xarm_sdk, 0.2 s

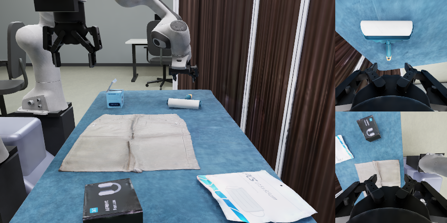R 327 -262 311, 0 -1 -100, -100 3 0, 85. L 639 381 128, 11 56 -82, -98 20 1, 85. Camera 596 -967 430, -3 94 -33, 100 3 0
right.set_servo_cartesian([327.5, -261.9, 310.9, 179.9, -0.5, -91.8])
right.set_gripper_position(849)
left.set_servo_cartesian([639.1, 381.3, 127.8, 179.3, 34.6, -102.1])
left.set_gripper_position(847)

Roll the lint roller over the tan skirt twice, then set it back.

finish()
